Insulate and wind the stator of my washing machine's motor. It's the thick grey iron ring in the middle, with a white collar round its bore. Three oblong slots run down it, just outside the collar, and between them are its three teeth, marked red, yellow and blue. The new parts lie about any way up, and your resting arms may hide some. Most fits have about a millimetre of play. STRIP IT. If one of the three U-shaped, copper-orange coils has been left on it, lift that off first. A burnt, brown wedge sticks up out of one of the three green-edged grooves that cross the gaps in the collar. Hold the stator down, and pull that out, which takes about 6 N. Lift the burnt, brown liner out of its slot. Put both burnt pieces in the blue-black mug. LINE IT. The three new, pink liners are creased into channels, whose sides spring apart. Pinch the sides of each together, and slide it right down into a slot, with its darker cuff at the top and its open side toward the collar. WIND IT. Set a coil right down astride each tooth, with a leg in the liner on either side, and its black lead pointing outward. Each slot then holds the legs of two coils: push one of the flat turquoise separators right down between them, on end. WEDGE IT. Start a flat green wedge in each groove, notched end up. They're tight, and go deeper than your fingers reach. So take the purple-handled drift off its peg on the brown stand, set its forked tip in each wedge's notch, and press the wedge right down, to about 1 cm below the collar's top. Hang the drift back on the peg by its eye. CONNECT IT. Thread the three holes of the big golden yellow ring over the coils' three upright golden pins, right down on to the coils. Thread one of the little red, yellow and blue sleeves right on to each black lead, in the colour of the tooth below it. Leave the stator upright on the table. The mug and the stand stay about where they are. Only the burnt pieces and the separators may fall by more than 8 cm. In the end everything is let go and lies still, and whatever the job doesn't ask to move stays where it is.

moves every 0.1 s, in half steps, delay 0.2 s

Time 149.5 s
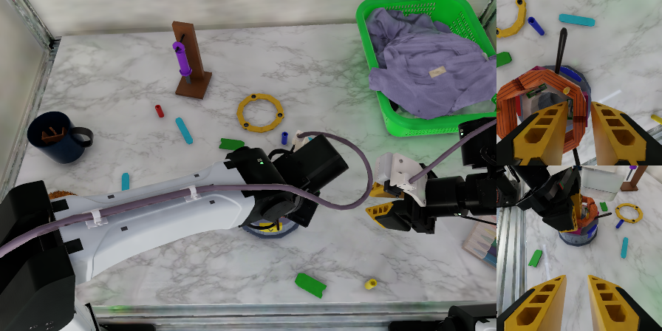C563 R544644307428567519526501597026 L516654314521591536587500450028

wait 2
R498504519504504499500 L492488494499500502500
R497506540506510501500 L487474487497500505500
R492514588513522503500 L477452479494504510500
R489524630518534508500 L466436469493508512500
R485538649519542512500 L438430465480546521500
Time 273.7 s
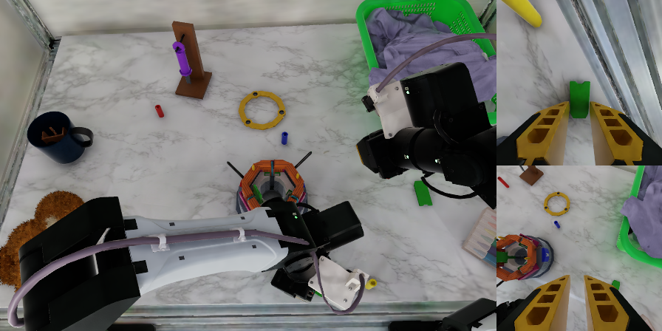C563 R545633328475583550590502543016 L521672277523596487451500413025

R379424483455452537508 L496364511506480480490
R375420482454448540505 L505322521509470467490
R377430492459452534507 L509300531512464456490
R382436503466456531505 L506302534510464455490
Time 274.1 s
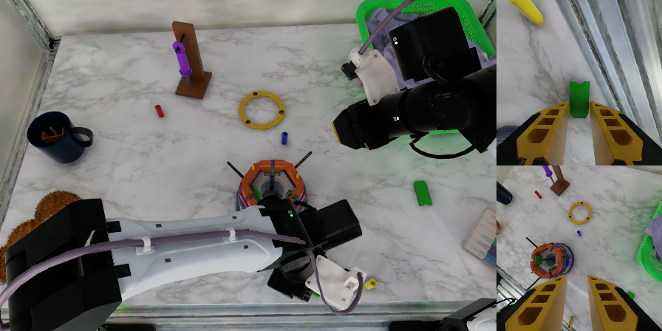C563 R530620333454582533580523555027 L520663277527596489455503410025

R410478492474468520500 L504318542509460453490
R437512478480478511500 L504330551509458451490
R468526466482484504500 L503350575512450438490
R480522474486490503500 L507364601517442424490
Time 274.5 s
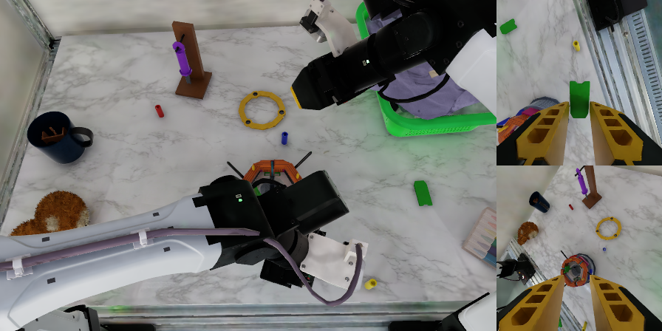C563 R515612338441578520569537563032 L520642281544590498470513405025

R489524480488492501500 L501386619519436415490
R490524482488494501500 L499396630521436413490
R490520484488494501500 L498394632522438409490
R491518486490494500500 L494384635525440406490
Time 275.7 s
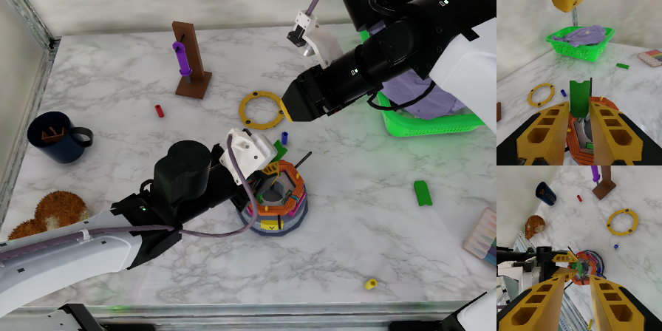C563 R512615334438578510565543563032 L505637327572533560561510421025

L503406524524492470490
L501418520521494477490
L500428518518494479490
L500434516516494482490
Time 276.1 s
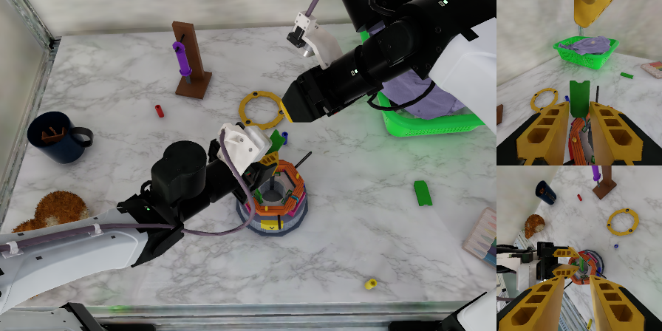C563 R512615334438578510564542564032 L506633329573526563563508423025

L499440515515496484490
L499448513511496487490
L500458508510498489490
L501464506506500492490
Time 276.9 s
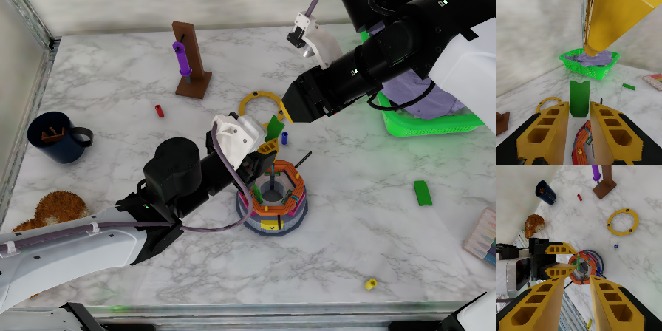C563 R512615334438578510564542564032 L506626331573516567566508425025

L501506498
L501508498
L501508498
L501508498
L501506498
L501506498
L501506498
L500506498
L500506500
R493504504501502498500 L500506500
R485510506 L500506498
R479516509 L500504500
R476520512
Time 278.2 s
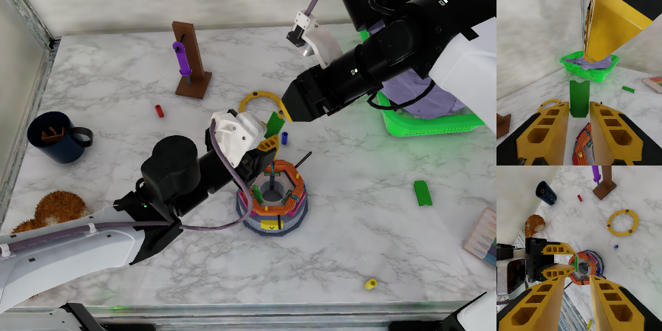C563 R511615334438578510564542565032 L506625331573515567566508425025

R479522517506504499500
R479524517506506499500
R483528514503506497500
R488538509499506496500
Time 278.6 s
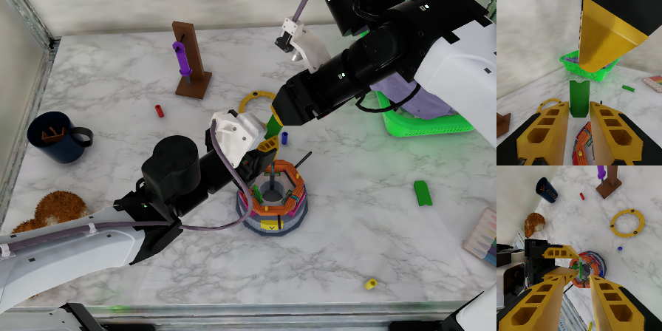C563 R508616334438578510563541566032 L505625331573516566566508425025

R494536508497506497500
R497530507497506497500
R500522508499506496500
R499520506499506496500
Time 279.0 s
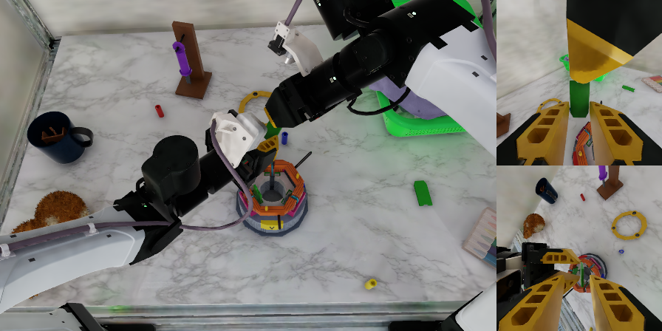C563 R506619334438578509563541566032 L506625331573516566566508425025

R499520506499506496500
R499518506
R501518506
R501512504
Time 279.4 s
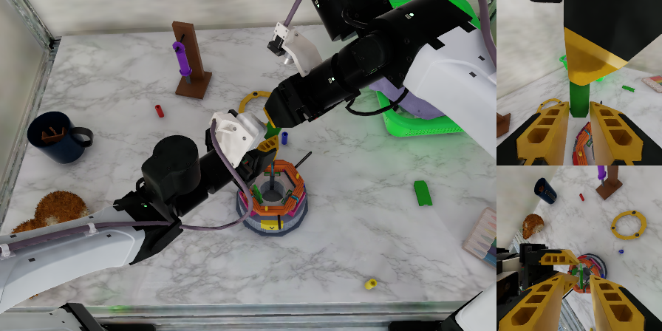C563 R506620334439579510564541565032 L506625331573516566566508425025

R500506502
hold
hold
R501500498500498500468
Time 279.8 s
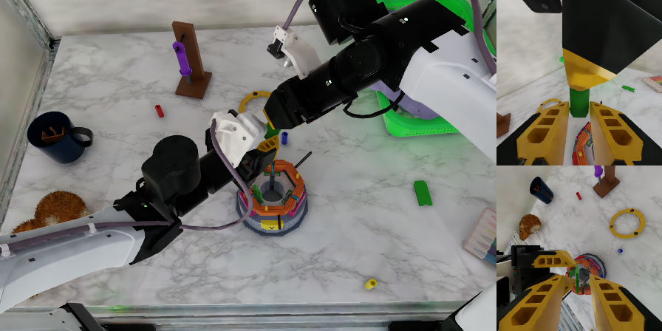C563 R506621335440579511565541564032 L506625331573516566566508425025

R501500498500498500468
R500500498500498500489
hold
hold
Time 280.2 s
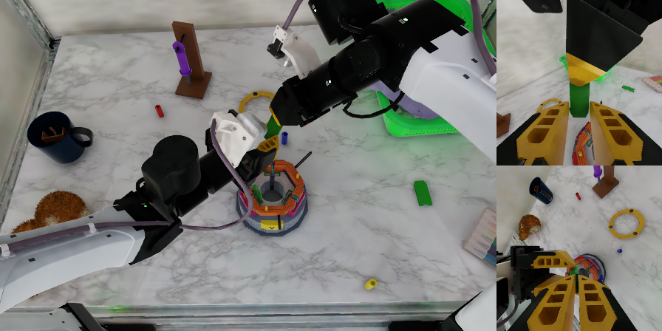C563 R506621335440579511566540564003 L506625331573516566566508425025

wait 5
L500500500502500500514
L500500500502500500512
L500500500502500500510
hold
hold
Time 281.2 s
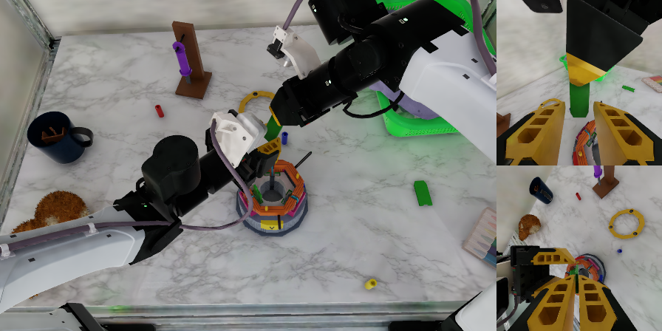C563 R506621335440579511565540564003 L506625331573516566566508425036

hold
L487502487500500500500
L473502473499502502500
L460502462
L453504456
R503506495507490494498 L456532459486500511500
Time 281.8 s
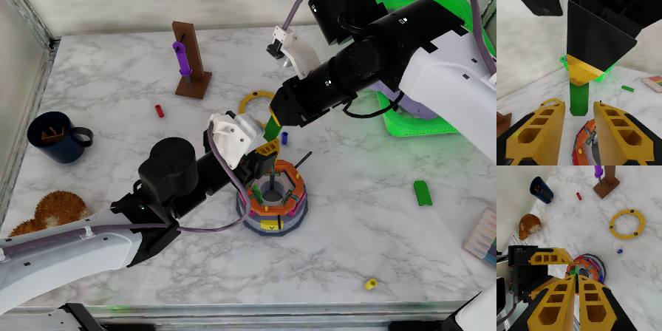C563 R506621335440579511565540564003 L503623329573513567566508426036

R502512491514478489498 L464564459474500520500
R503526479528450477498 L452606435453498536500
R505540470539426466498 L434638409437498547500
R502546467546412460498 L418648388431498555500
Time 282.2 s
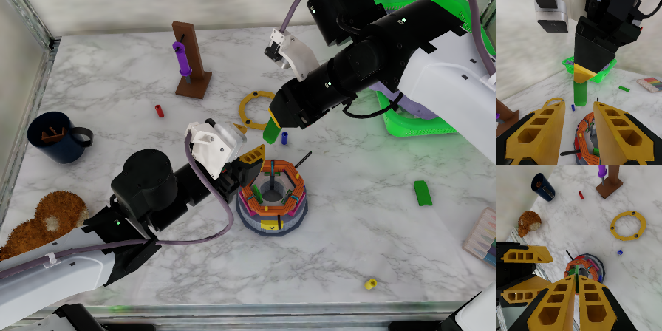C563 R505622334441580509559536572003 L498622324573517567567508426036

R501546469550406460498 L413650374428498560500
R500542473543416465498 L421640381436500558500
R499536480534428471498 L427624388443500554500
R501536496526452482498 L441594415457500543500
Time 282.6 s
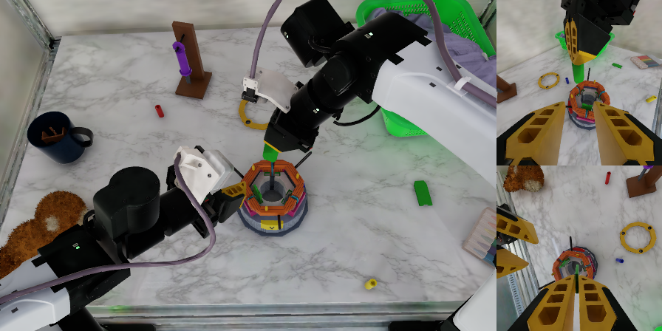C563 R503630327452588500524513596003 L489632308568545558564502424036

R504538507522470489498 L453566439468500532500
R510540508514486491498 L465542465478498521500
R512544507508494492498 L476526477485496514500
R507526511509498494498 L484516483490498511500
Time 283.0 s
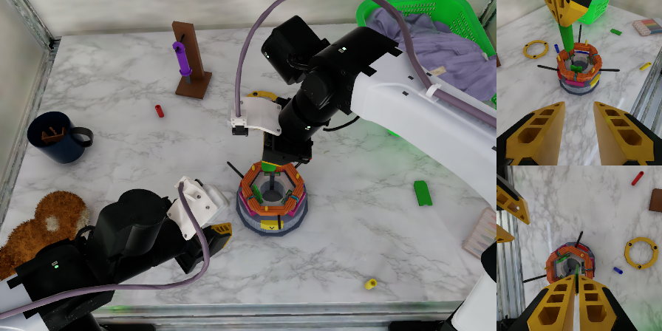C563 R502637325458591497503505600003 L483642299561562549563500422036

R503510514510500498498 L487510487494498508500
R501502514510500498498 L488508491493498506500
R505504511508502498498 L489506490495498505500
R504504509507502496498 L490508492495498505500
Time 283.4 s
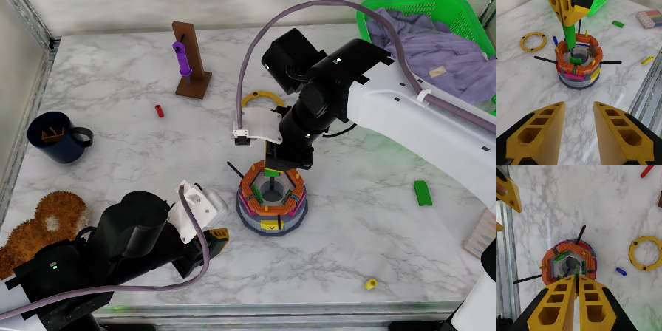C563 R503639325459591497501504600003 L483643298559565548563500422036

R506504509507502496498 L492508494495498505500
R504498507505502497498 L495506497
R503498505
R503496503
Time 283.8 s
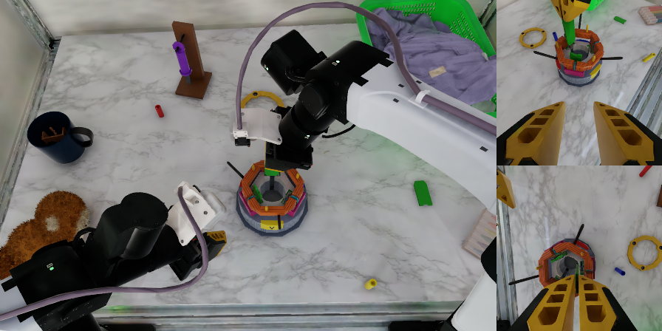C563 R503640325461592499502502600003 L481643297557567547564500423036

R500496502
R500496500
R500496500
R500496500
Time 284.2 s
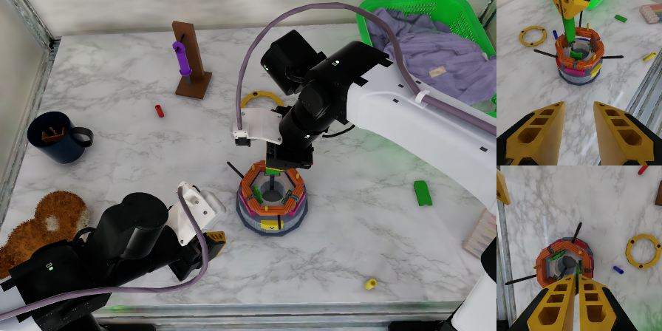C563 R503641326461592500502501600003 L481643297557567547564500423036

R500496500
R500496500
R500496500
R500496500
R500496500
R500496500
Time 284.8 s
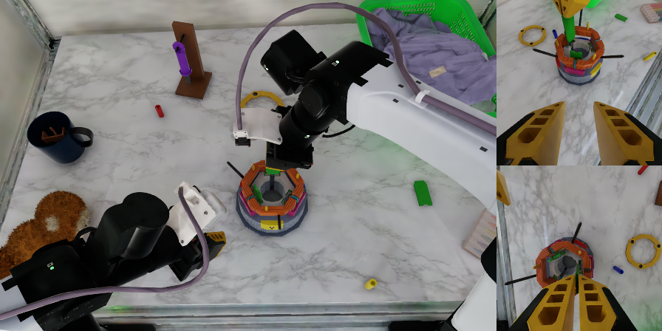C563 R503641326461592500502501600003 L481644297557568547564500423036

R500496500
R500496500
R500496500
R498500500
R499502502
R499506504
R499508506
R499508506
R499508504
R499510504
R499510504
R500510502
R500510500
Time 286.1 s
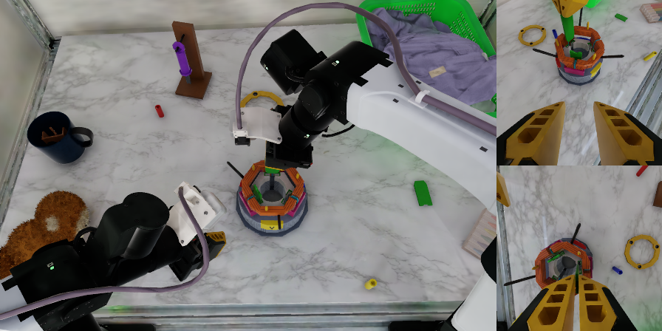C563 R503640326461592500502500600003 L481644297557568547564500423036

R500510498
R500508498
R500508498
R500508498
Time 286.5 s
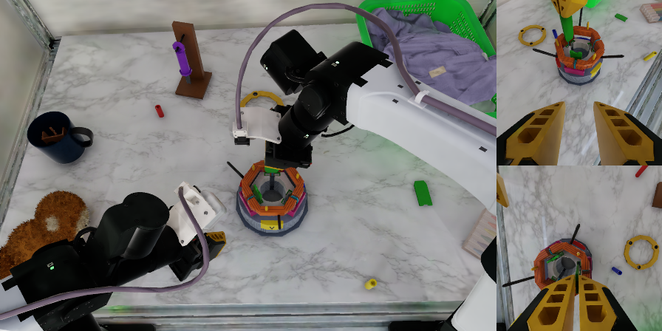C563 R503641326461592501502500600003 L481644297557568547564500423036

R500508498
R500506500
hold
hold
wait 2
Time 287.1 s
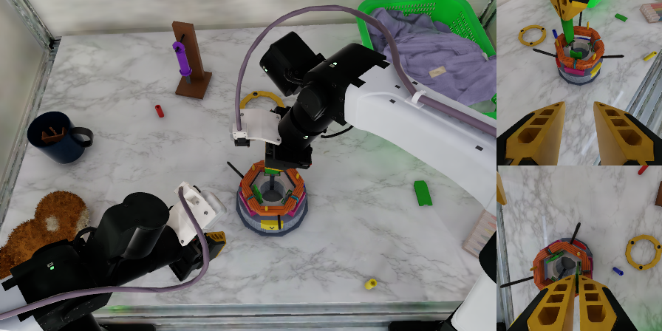C563 R503642326461592500502501600004 L481644297557568547564500423036

hold
hold
R500498502
hold
R501498504500502500498
R501498504
R501496504
R501496504
R501496504
R501496504
R501496504
R501496504
R501496504
R499496502
R499496502
R499496502
R499496502
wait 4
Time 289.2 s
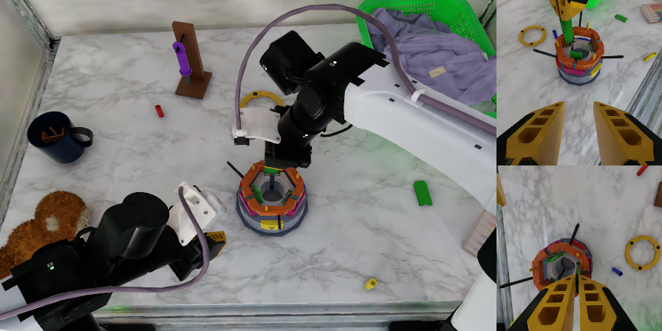C563 R503642327461592500502501600004 L481644297557567547564500423036

R502508500498500499498
R502518501497500497498
R502526501496500493498
R504530501494500493498
R504520501497500495498
R504510501
R504504499
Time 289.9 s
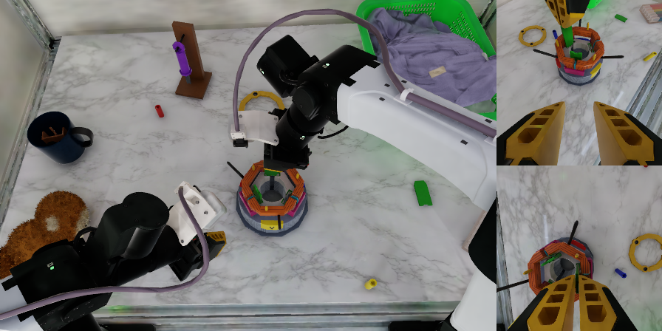C563 R503645327463593497502504600004 L481644297557567547564500423036

R504502499
R504502499
R504502499
R504502499
R504502501
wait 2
R499508504505500503498
R494514510510502506498
R500526500507502504498
R503532495507500504498
R501514496508500506498
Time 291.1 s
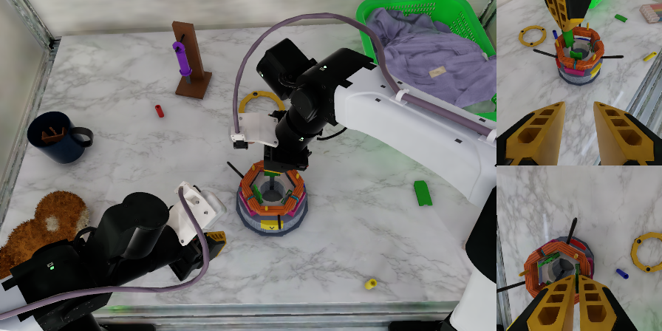C563 R503649327464593497502504600004 L481644297557567547564500423036

R501500496505500505498
R501492496505500505498
R501492496505500505498
R501492496505500505515
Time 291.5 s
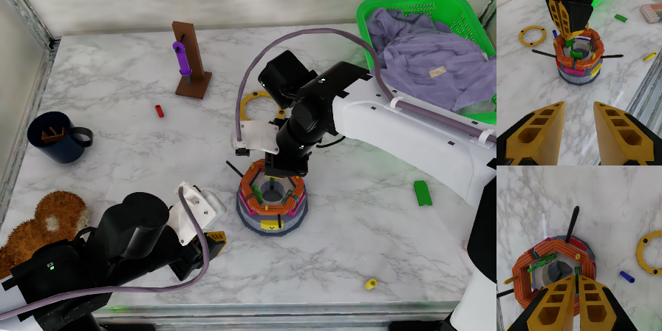C563 R503651327463593498502503600004 L481644297557567547564500423036

R501492496505500505515
R501492498503500503511
R499492504
R499494504
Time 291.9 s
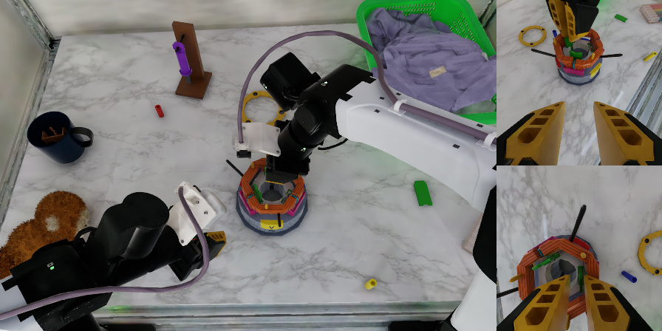C563 R503651326462593498502503600017 L481644297557567547564500423036

R499494504
R499494504
R499494504
R499496502
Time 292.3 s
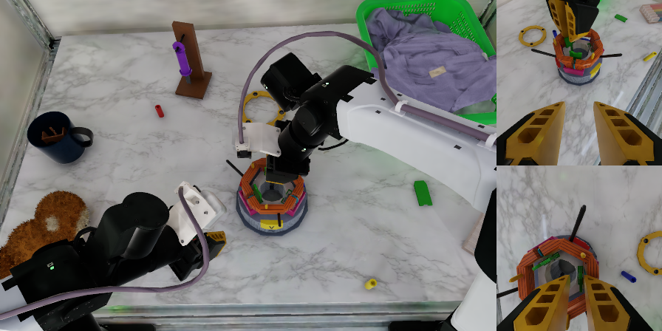C563 R503651326462592499502502600017 L481644297557567547564500423036

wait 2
R507484496498500499500
R512472491497500497500
R518446490
R522422489498502499500
R558426466492524492500
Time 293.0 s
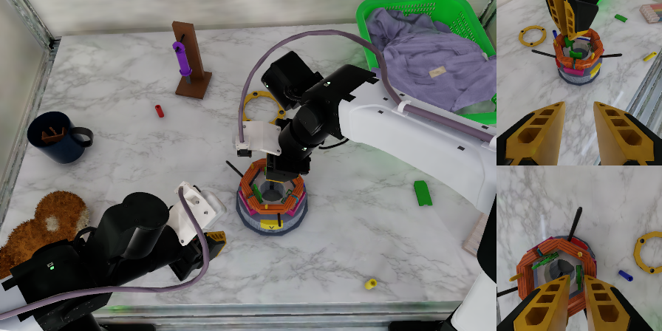C563 R504649327462592501503500600017 L481644297557567547564500423036

R593446439484546483500
R621470410478562476506
R636492394473568471506
R637502390473568471507
